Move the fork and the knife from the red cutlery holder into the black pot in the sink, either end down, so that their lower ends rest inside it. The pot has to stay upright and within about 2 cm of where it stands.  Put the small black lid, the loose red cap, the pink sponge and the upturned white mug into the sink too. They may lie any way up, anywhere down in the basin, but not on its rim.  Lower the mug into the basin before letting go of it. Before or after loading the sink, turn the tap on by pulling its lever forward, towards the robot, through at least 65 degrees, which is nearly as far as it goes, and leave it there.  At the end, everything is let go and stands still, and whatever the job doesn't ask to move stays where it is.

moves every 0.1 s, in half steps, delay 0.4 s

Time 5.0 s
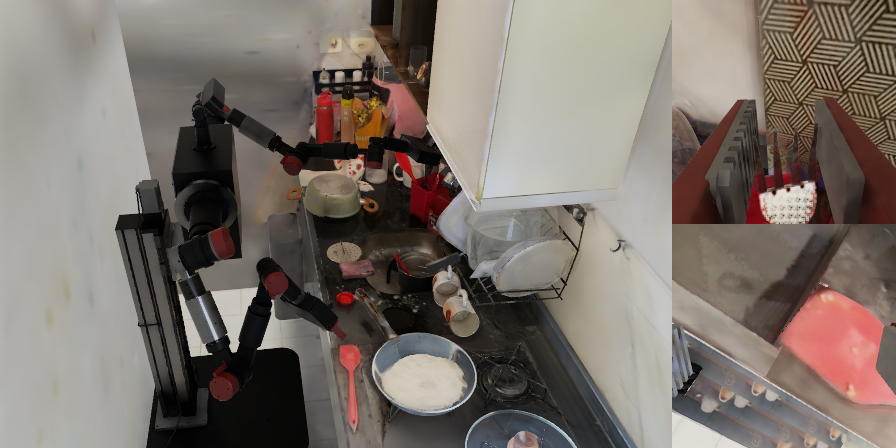C535 R499792539555583510560469426070e438790502 L598744709586535537539501408021e471741705

L468494421500522498490
L465520398495530503490
L461536386495534505490
L458534381495534505490
L455538383495534507490
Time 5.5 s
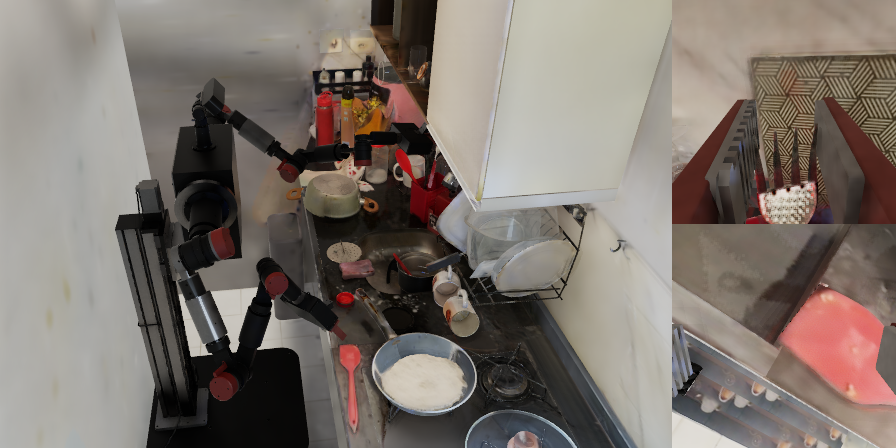C535 R499792539555583510560469426070e438790502 L590725699592519534533508406021e469748704

L455538385495534507490
L457534383495534505490
L459538385497534506490
L484542383499536508490
L508544380497538508490
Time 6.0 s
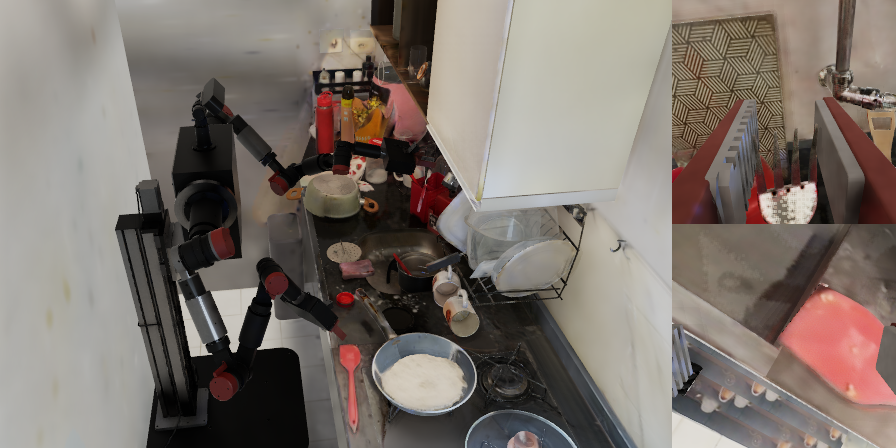C535 R499792539555583510560469426070e438790502 L579733668597525503502505400021e463758699

L532536399497532506490
L547532422499526504490e532448504
L542518445500518502490e529450506
L533510464498512502490
L517504482498506500490
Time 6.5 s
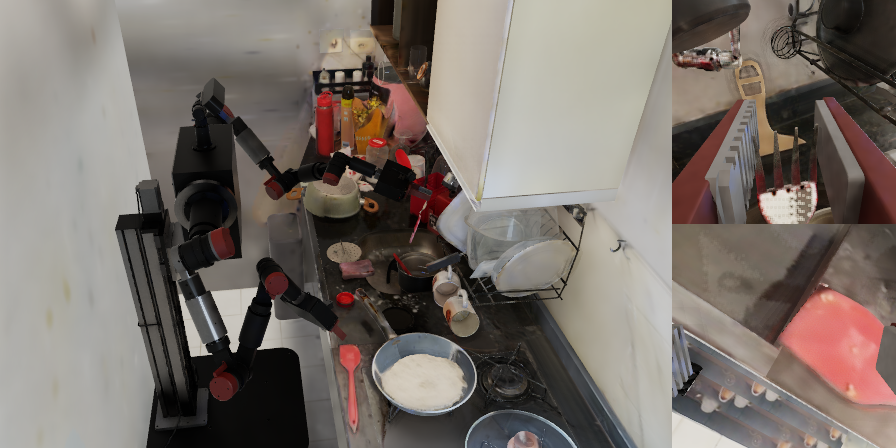C535 R499792539555583510560469426070e438790502 L575745637591531471469502405021e460760696

L505500497
hold
hold
hold
hold
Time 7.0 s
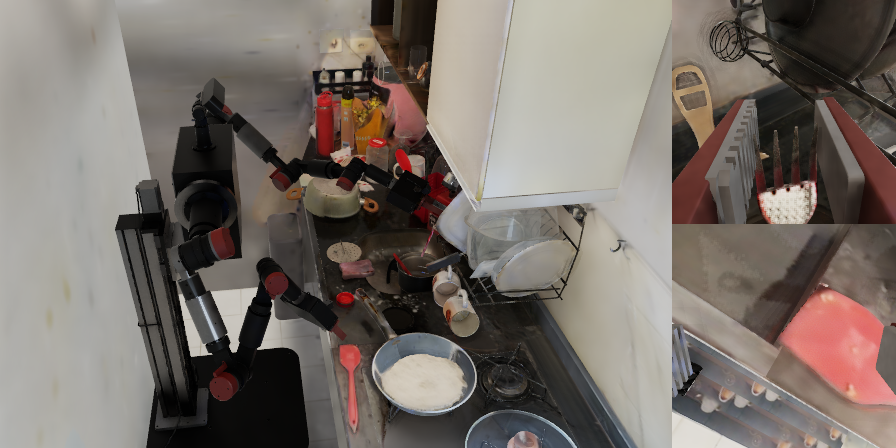C535 R499792539555583510560469426070e438790502 L583750626586532460457500410021e466751696

L500530500
L500558500
L498588502
L500602502
L500606500
L498598500
L498574500
